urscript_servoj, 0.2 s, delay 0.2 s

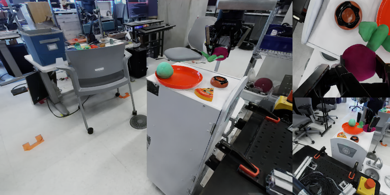R joints -12 6 2 -130 -1 136 48, 520 -89 95, 0 0 -100, 84 55 0, 49. Camera 300 470 265, 62 -54 -57, -66 -75 0
servoj([-0.2037, 0.0970, 0.0317, -2.2723, -0.0193, 2.3711, 0.8334])
rq_move(112)

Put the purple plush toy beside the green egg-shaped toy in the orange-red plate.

servoj([-0.2099, 0.0883, 0.0351, -2.2685, -0.0159, 2.3565, 0.8242])
rq_move(228)
